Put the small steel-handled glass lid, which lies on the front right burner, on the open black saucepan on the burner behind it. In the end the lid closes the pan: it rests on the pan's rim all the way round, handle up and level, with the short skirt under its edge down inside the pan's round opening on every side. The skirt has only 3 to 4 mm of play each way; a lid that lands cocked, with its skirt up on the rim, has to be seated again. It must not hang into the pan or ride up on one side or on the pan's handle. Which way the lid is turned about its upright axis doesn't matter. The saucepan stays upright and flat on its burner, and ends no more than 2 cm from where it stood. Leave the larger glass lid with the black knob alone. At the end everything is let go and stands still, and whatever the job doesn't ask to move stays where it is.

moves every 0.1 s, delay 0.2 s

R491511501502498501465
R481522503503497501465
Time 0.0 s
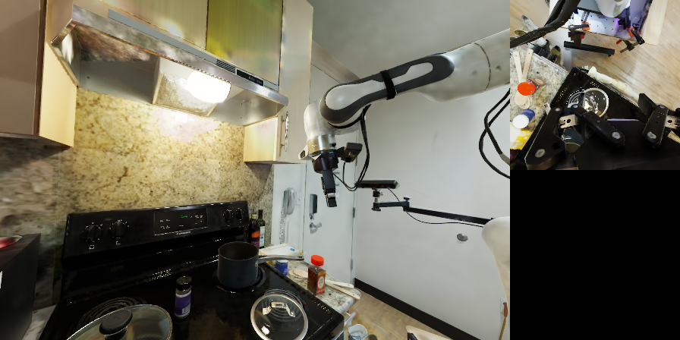C499 R559526379512597478465484408088e645448322

R473533504505495502467
R468540504505494501484
R467542504506493501500
R475532504505494501500
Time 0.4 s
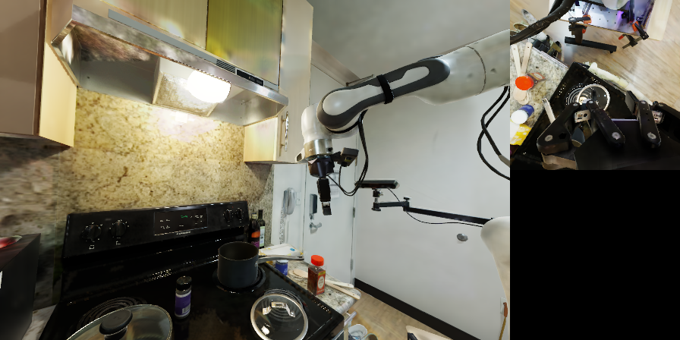C499 R554531380511598481467485407053e643448323

R477531504506494501500
R477532506506493502500
R475535506507493502500
R480529505506493501500
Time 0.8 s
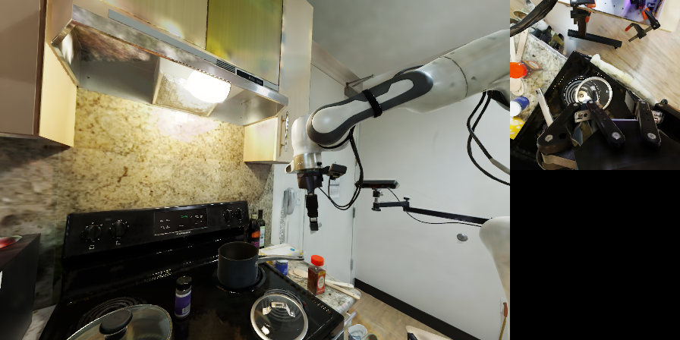C499 R545542381510598485471489405053e636447326

R480532505506493501500
R478534506506493501500
R476538506507492502500
R481531505506493501500
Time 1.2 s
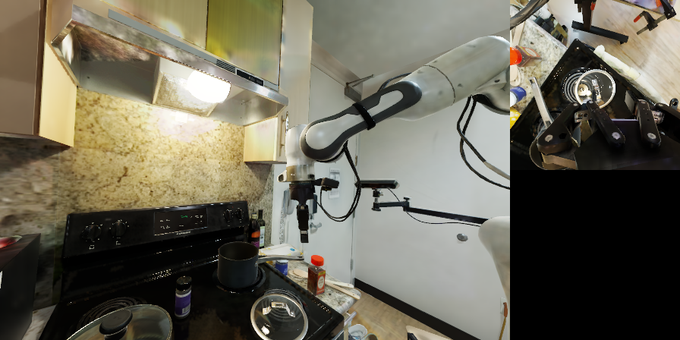C499 R539551382508599490475493404053e630448328

R481534504506493501500
R481535505506493501500
R479539505507492502500
R483532504506493501500
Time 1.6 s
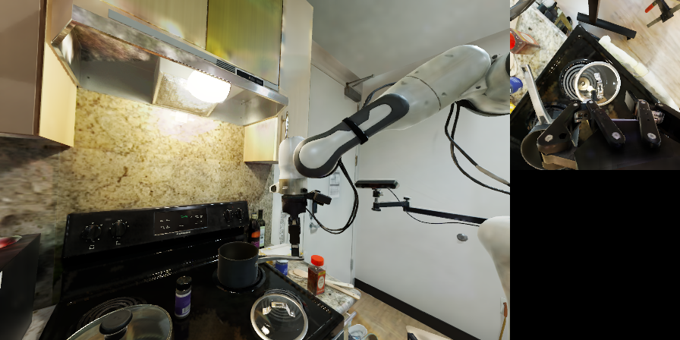C499 R532561383507600495479497402053e623448330

R485535503506493501500
R486535503506493501500
R487535503506494502500
R489533502505494501500
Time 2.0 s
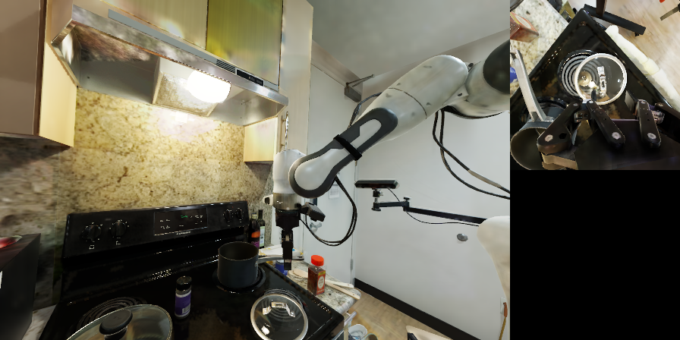C499 R527572384506600501484502401053e616450332

R492524501504496501500
R494519501504496501500
R495515501504497501500
R496513500503497501500
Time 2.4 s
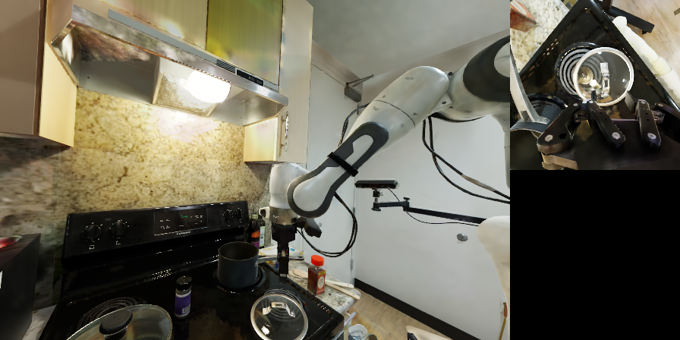C499 R524581385504600504488505401053e610452334

R497512499503497501500
R498512499503498501500
R498511499503498501500
R498511499503498501500
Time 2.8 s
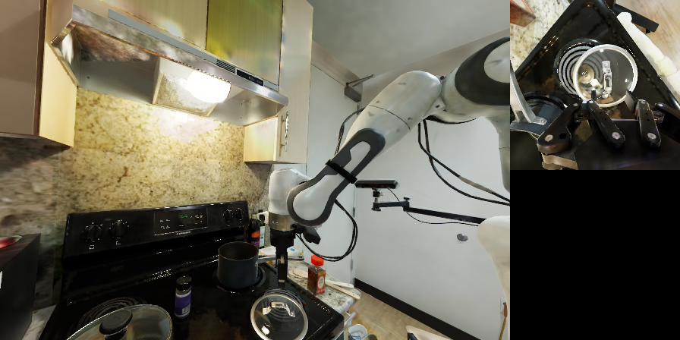C499 R523585385504600506490507401053e607452335

R498510498503498501500
R498508498
R498505498
R499502498
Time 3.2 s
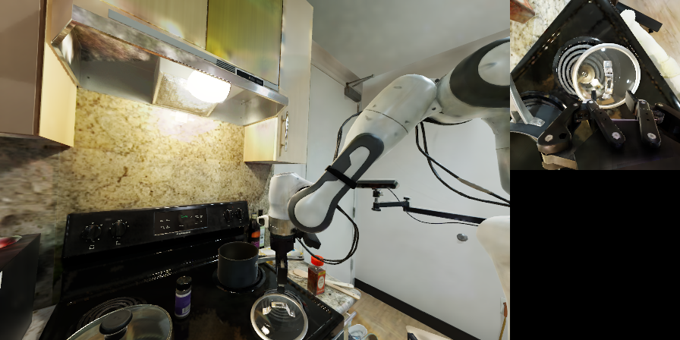C499 R523588385503600508492508401053e606453336

R499501499
hold
hold
R499501498
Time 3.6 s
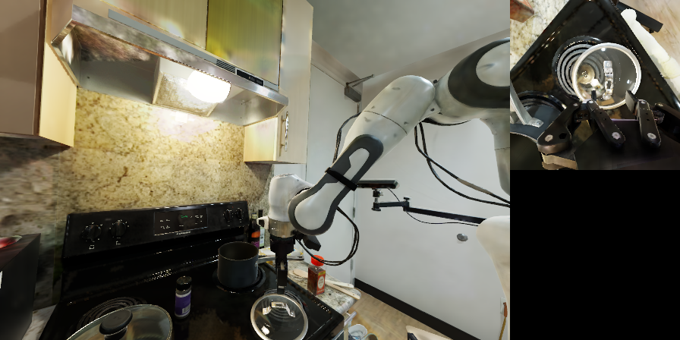C499 R523589385503600508493508401053e605453336

R500501498
hold
hold
hold
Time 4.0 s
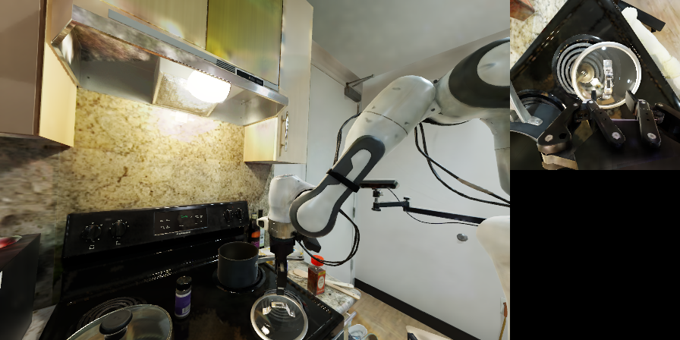C499 R522589385502600509493510401053e605453336

R501499501
R501499501
R501499501
hold
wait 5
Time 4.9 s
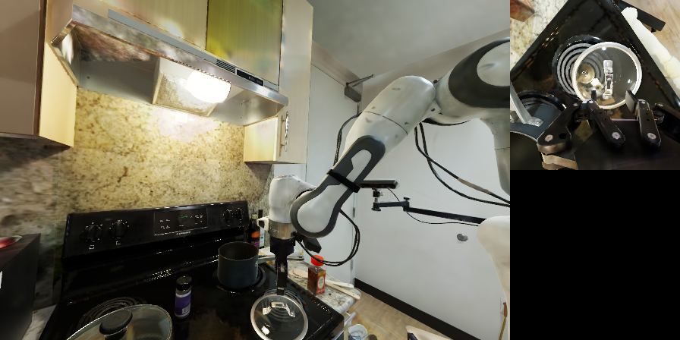C499 R523589385502600510492510401053e605453336

R499510500
R498521500
R499530501499500501500
R499535502
R498534503
R497529503
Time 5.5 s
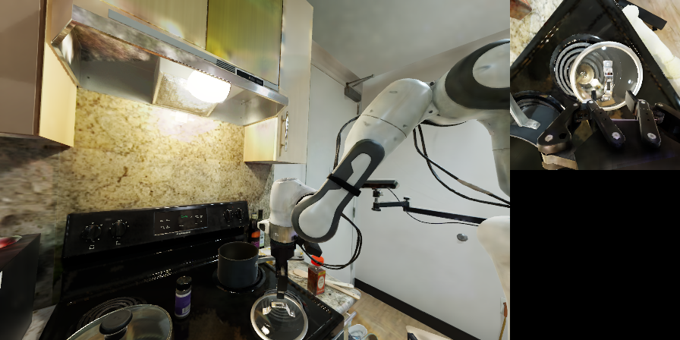C499 R523593385501600510493510401053e603454337

R496521502
R496517502
R495514502
R495513503
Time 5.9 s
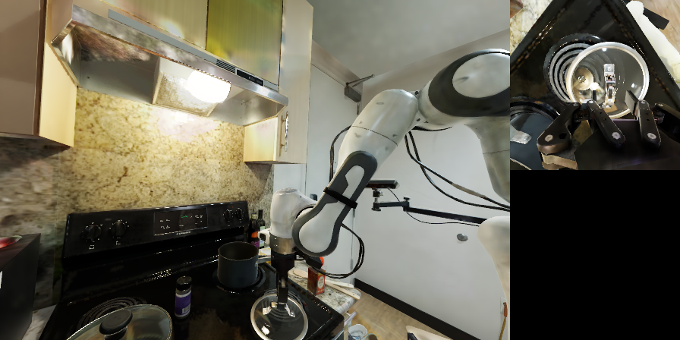C499 R523600385501600510493510401053e599456339

R495514503
R496515503
R495515503
R495512503
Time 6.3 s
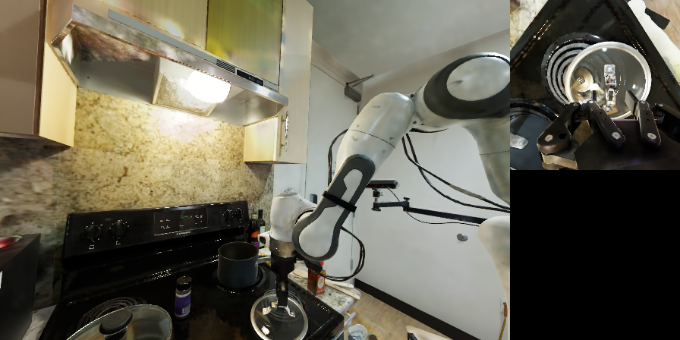C499 R523603385501600510493510401053e597457339

R495509503
R495507503
R494506503
R494505503
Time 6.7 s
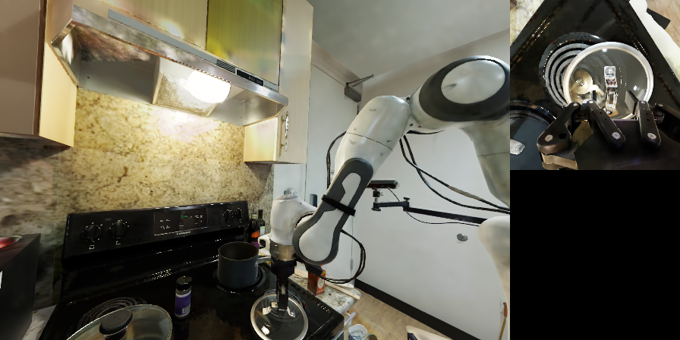C499 R524605385501600510493510401053e596458340

R494505502
R495504502
R497503501
R498501500
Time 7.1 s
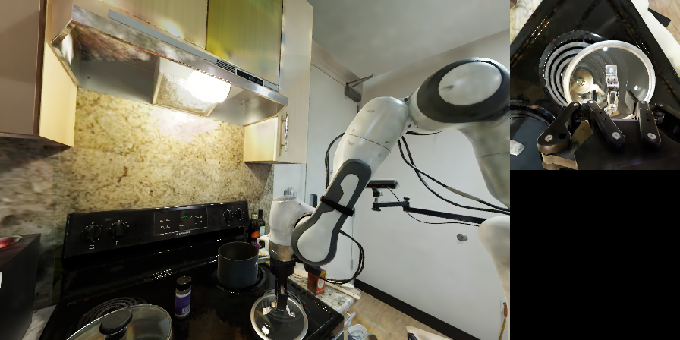C499 R523605386501600510493510401053e595459340

hold
hold
R501498499
R502498499
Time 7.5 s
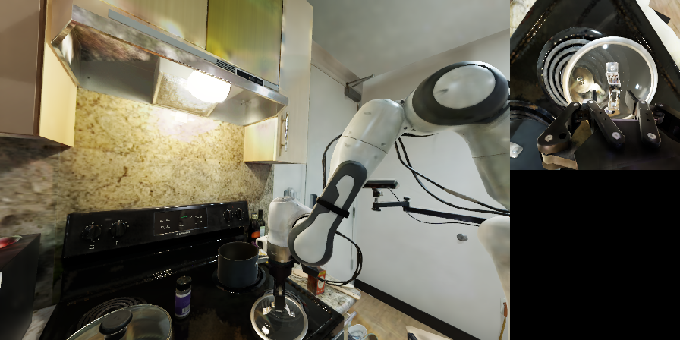C499 R522606386501600509492509401053e594460341

R502498499
R502498499
R502498499
R502498499
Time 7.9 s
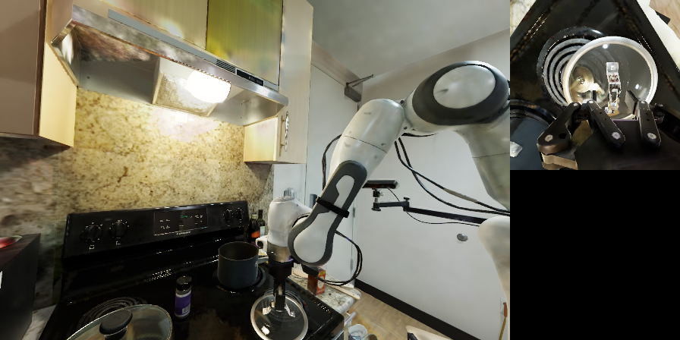C499 R522606386501600509492509401053e594460341

R502499499
R502499499
R502499499
R502499499
R502499499
R502499499
R502499499
R502499499
R502499499500500500460
R502499499500500500460
R502498499500500500460
R502498499500500500467
R501498499500500500481
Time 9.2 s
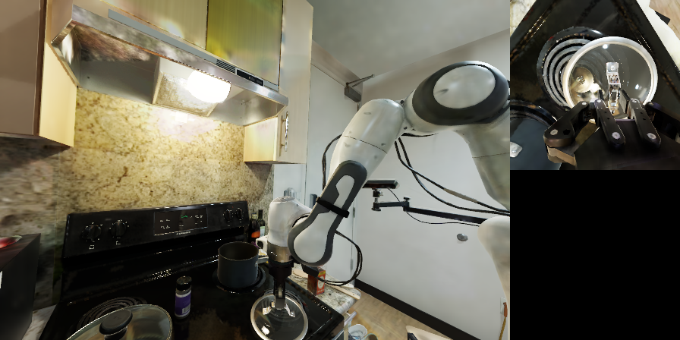C499 R522606386501600509492509401026e594460341

R501498499500500500481
R501499500500500500481
R500499500
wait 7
R499488500
R499476500
R499455501
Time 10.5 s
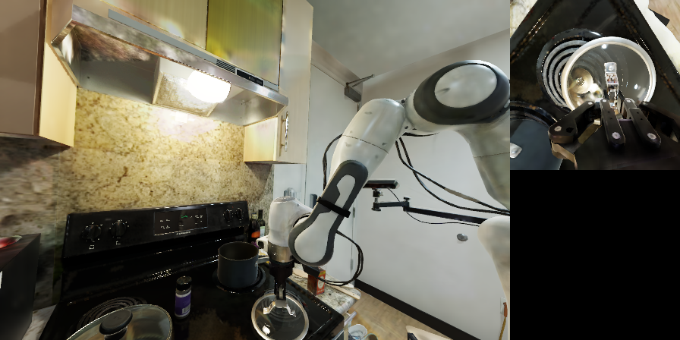C499 R523606386502600509492509401019e595459341

R498437501499501501490
R494426506
R491422512498502502490
R483428525498502502490
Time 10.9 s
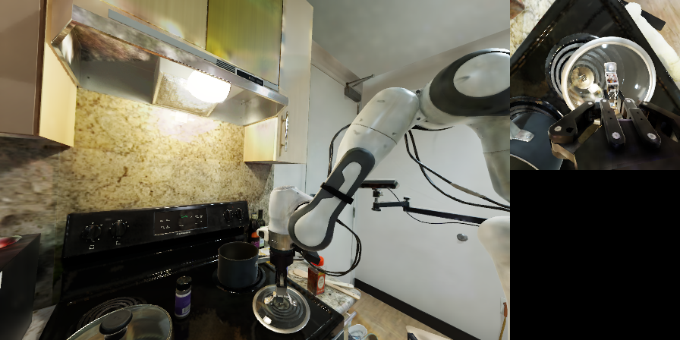C499 R523595385503600508492508401019e601456338

R476437537
R471456546499502501490
R468472550
R466484550499502499490
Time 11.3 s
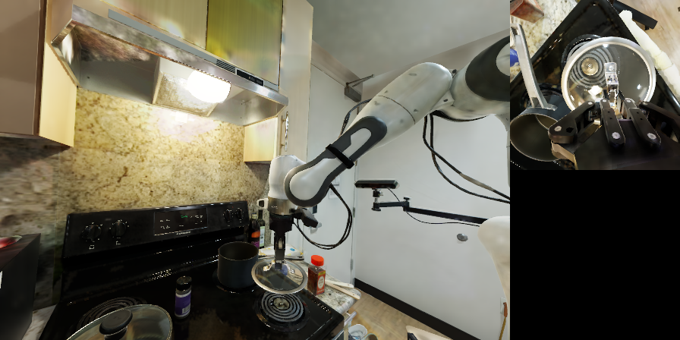C499 R520572390500600505491505401019e611451335

R463496552
R460503554499502499490
R459507556
R459510557499502499490
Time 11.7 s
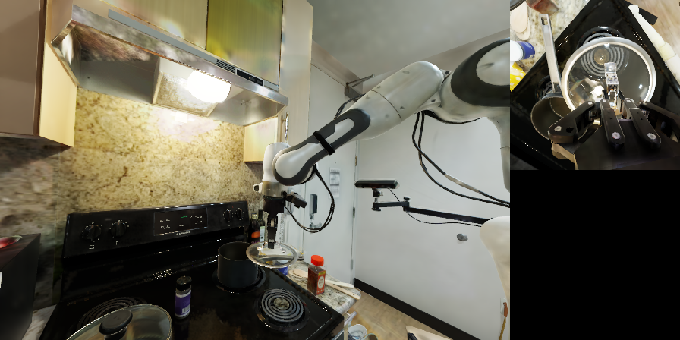C499 R515563401499600503489503401019e608453337

R460511557
R460512557499502498490
R460512557
R462513554500502499490
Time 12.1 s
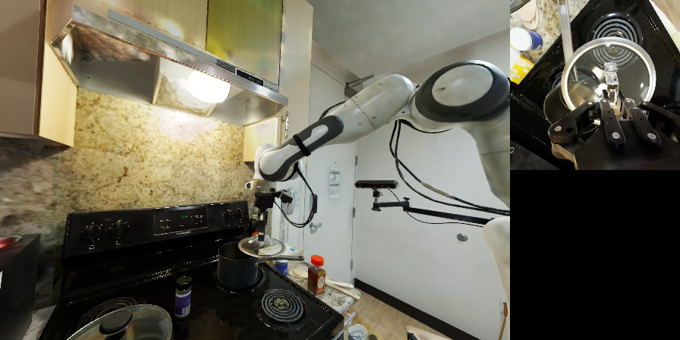C499 R507563413499600501488501401019e599458344

R465513550
R469513543500502499490
R475512534
R478512530
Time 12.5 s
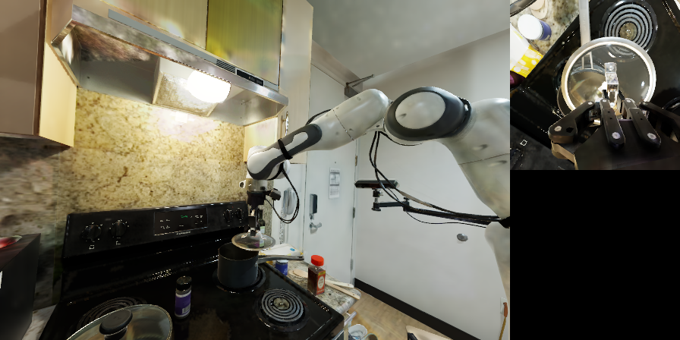C499 R499563425499600500487500401019e590465351

R480512527
R482512525
R484512523
R485512522
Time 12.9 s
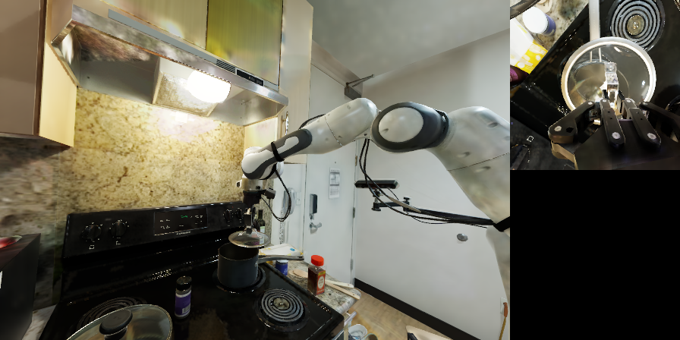C499 R495563430499600500486499401019e586471355

R485512521
R485512521
R486513520
R488513518
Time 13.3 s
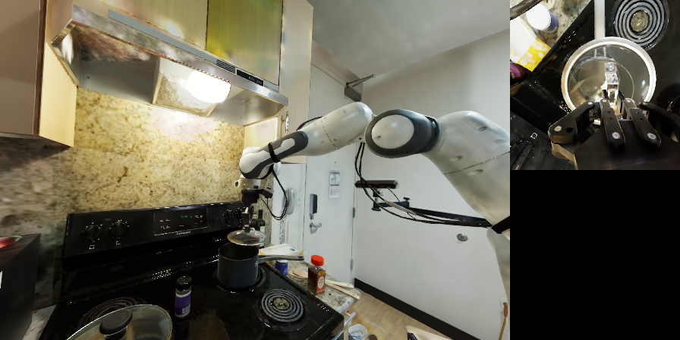C499 R493563433499600500486499401019e584473357

R490514515
R491513513
R491513512
R492512511
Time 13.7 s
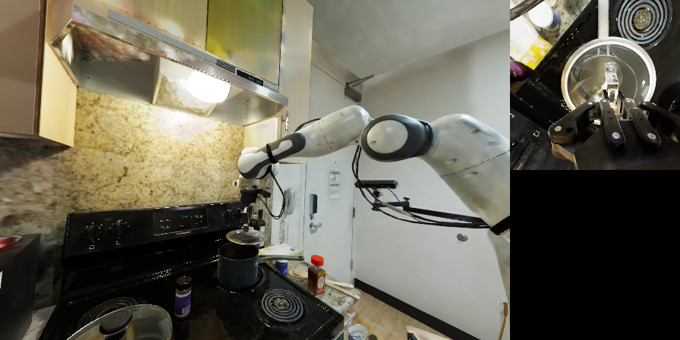C499 R492563435500600500486500401019e582475358

R492512511
R492512511
R493509509
R494504506
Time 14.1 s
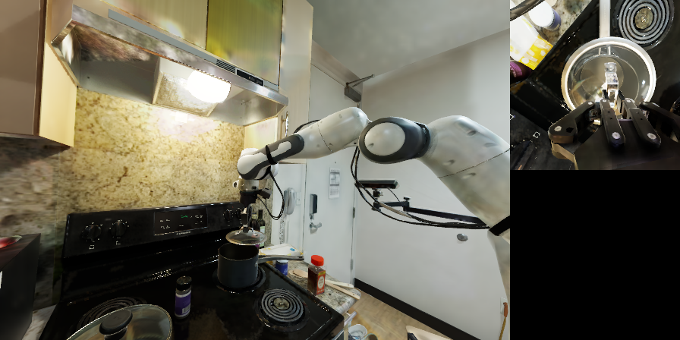C499 R492565436500600500486500401019e581477359

R496499502
R498495499
R500495498
R502496497
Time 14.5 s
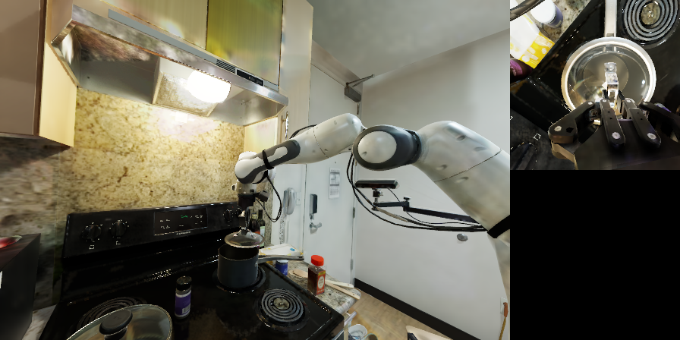C499 R490568438500600500486500401019e579480361

R502498497
R503499497
R503499497
R503499497
R503499498
R497502496
R491506494
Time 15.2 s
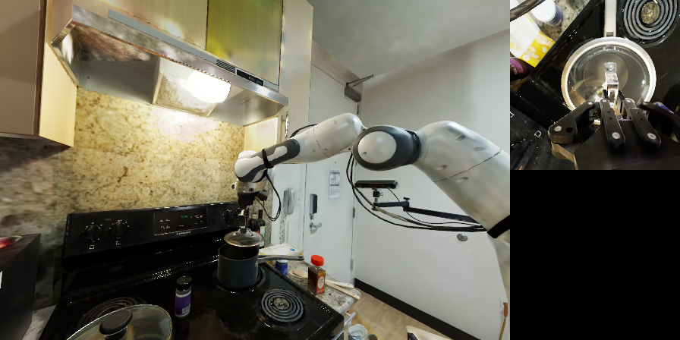C499 R489567438500600500486500401019e579480360

R487513494
R485519495
R487519499
R488522502
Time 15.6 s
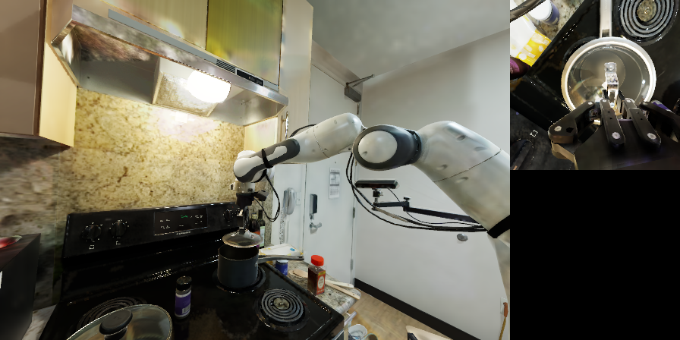C499 R488567436500600499486499401019e579481360

R489521505
R488520507
R488518507503500501490
R488516507503500501490
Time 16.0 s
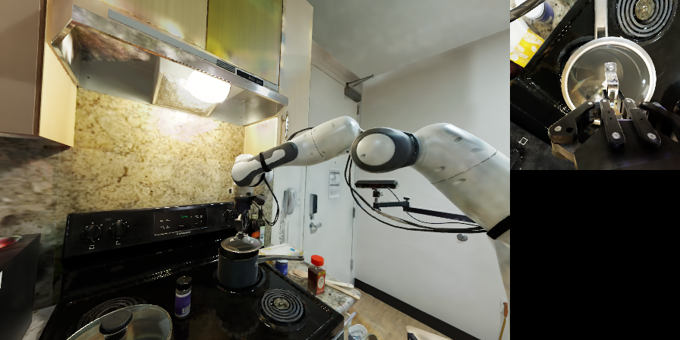C499 R487572434501600498486498401019e578482361

R489515506503500501490
R490515506503500501490
R490516506503500501490
R491514506
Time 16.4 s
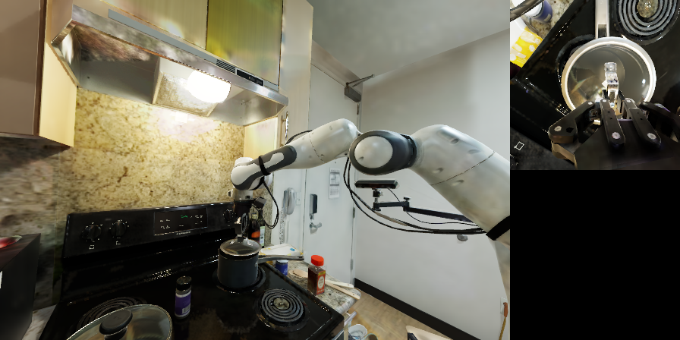C499 R486575434501600498485498401019e577483361

R491512505
R492509505
R492507505
R493506504
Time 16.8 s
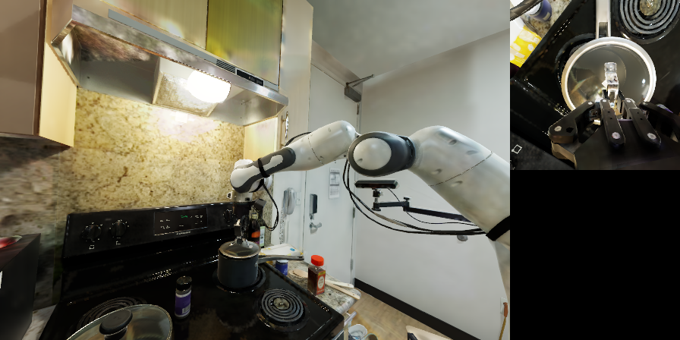C499 R486577435501600498485499401019e577484361

R496504504
R498502504
R499500504
R499499503
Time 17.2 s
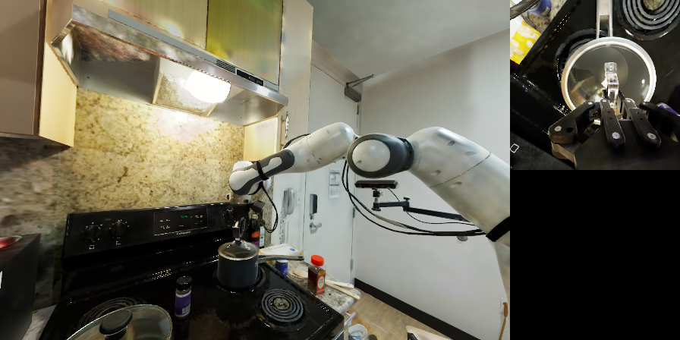C499 R484578435500600500485500401019e576485361

R499499502
hold
hold
hold
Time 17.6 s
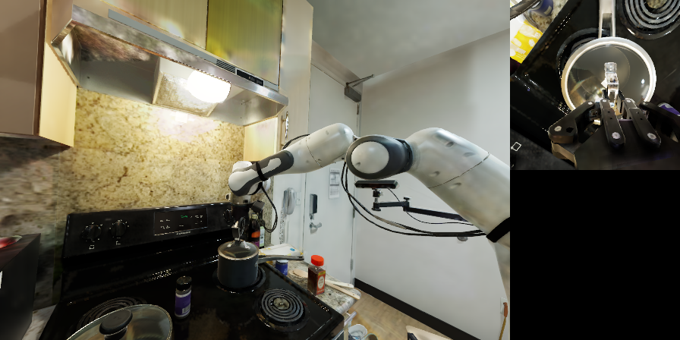C499 R484578436500600501485501401019e575486361

R502500499
R502499499
R502499499
R501500498
R501500498
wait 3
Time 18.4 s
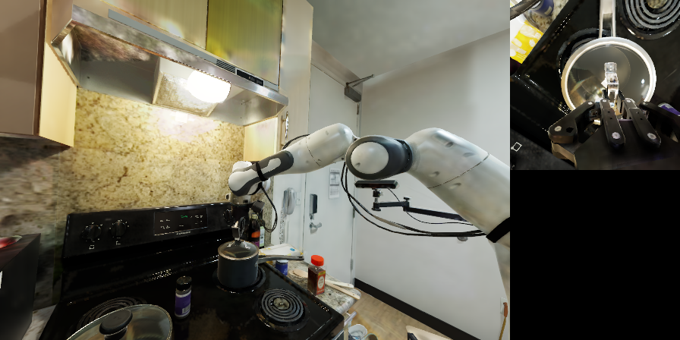C499 R484579436500600501485501401019e575486361

hold
R500502499
R500505499
R500506500
R500509500
R500511500
R500513500
R500513500
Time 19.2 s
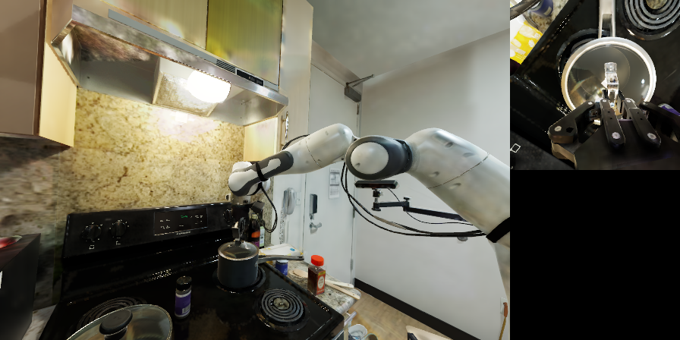C499 R484579436500600501485501401019e575486361

R500513500
R500512500
R500512500
R500511500
R500500500
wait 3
R500500500500500500534
R500500500500500500534
R500500500500500500534
R500500500500500500523
R500500500500500500510
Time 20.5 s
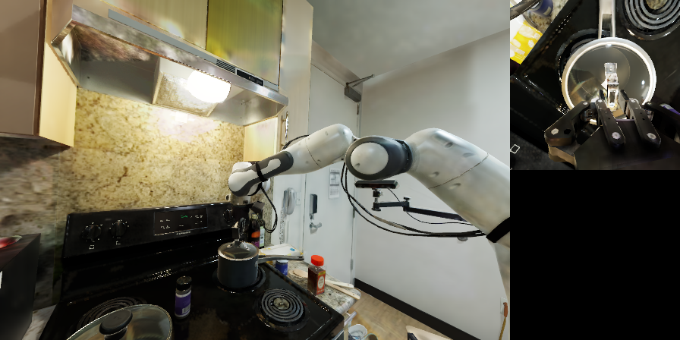C499 R484579436500600501485501401036e575486361

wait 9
R500491500
R501482499
R505459496
R511439491
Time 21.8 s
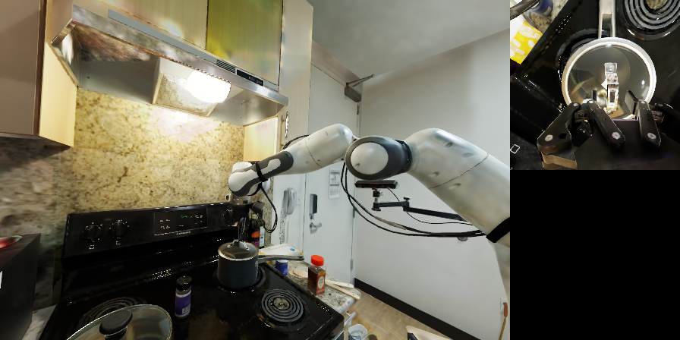C499 R484579436500600501485501401053e575486361

R520435485
R527439481
R525460483
R522481486
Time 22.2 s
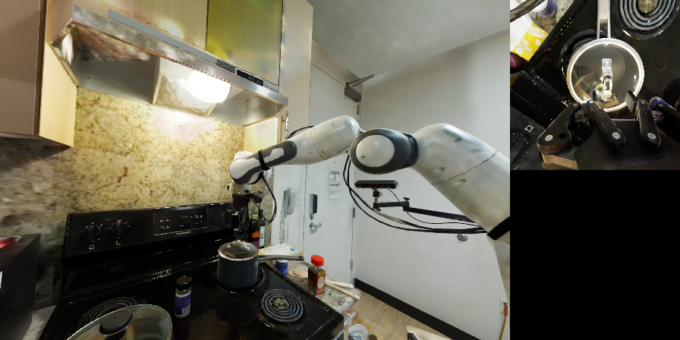C499 R484565435498600501485501401053e578482360

R518495490500500497500
R515501493500500497500
R513501495501500497500
R511498496
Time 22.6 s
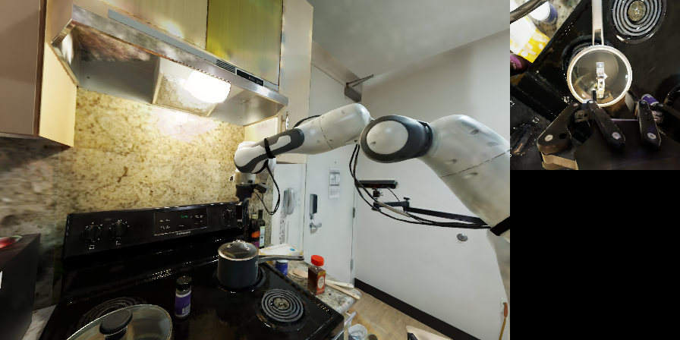C499 R487558432498600500485500401053e581476357

R509496497
R507495498
R505496500
R503498501
